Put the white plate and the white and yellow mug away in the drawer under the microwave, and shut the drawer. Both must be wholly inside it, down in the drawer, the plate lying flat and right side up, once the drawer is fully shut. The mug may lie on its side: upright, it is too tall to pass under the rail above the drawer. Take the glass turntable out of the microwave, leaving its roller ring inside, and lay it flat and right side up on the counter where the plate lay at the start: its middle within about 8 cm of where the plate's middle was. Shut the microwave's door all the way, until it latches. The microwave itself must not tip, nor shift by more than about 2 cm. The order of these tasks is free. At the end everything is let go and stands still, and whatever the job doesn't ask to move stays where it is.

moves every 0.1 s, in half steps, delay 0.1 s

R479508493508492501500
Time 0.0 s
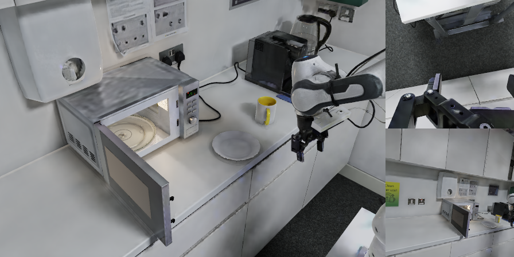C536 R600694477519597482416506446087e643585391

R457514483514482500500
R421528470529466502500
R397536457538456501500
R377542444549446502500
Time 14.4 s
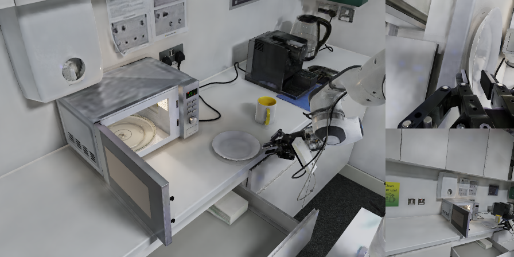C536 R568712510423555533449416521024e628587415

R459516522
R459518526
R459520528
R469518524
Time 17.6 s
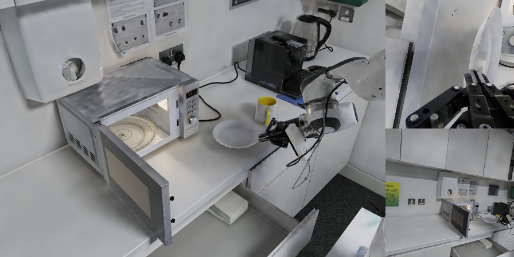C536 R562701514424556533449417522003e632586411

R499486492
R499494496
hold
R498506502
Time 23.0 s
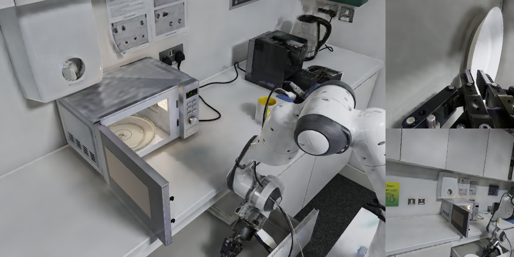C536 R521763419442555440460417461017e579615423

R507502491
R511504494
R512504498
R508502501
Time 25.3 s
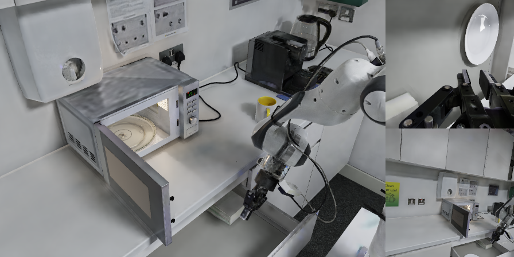C536 R544730447450574454448432448021e615590414

R575362609514526472507
R572370616512528470508
R567378626512532468509
R562384635512534466500
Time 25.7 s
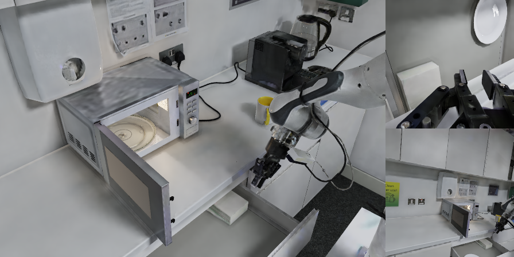C536 R553713463455582465436443449028e633585406

R561390639510534466506
R557398644507534465500
R555410652505534463506
R549420659505536461500
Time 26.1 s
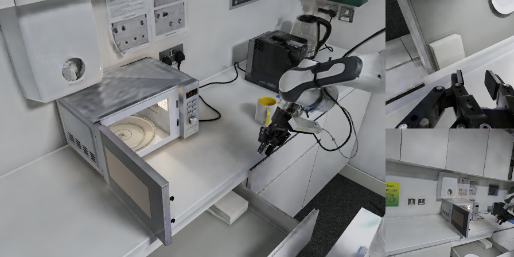C536 R562693487462591482420458458036e639585403

R541440672503536461500
R534458683501536460500
R526480692499536460500
R521496701499536460500
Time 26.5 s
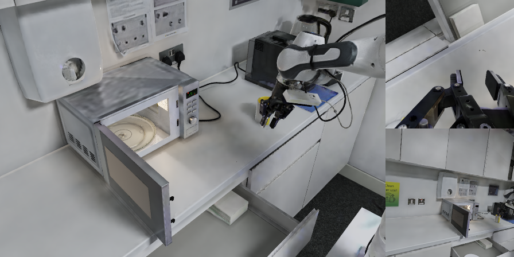C536 R566681510471596493409471471038e633586409

R513510706499536460500
R509516707497534462500
R505520707497534462500
R504520709497534462500
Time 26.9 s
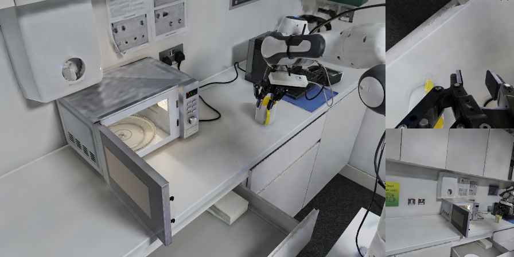C536 R567680537483598499402483486038e618593426

R504528693497532466500
R502534679498528472500
R501536641499518480500
R502534609498510486500
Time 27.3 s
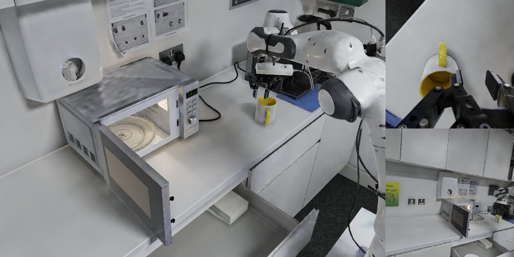C536 R568684562494600501400494500038e606609446

R500522563498506488500
R500512532497506490500
R500506512495506493500
R500500500495506495500
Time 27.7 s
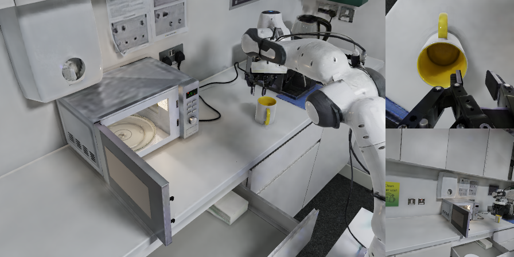C536 R568688573498600502400498501038e604622456

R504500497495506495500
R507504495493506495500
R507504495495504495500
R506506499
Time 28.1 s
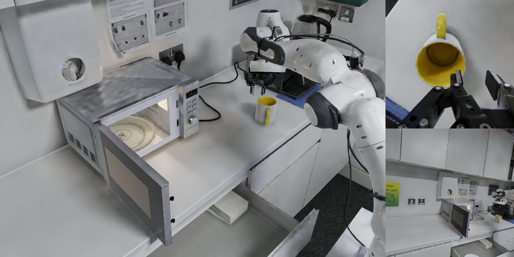C536 R568687573499600501400499503038e604624457

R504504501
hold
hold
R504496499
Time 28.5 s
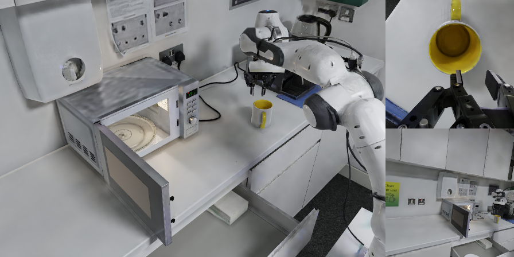C536 R568688573500600500400500504038e604626459

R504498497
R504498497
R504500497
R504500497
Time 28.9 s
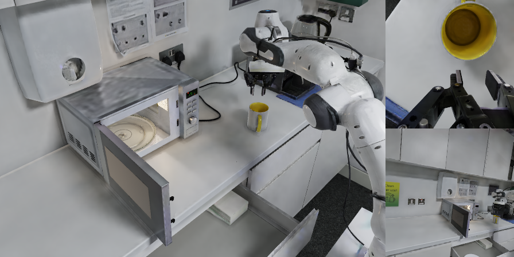C536 R568688573500600500400500504038e604626459

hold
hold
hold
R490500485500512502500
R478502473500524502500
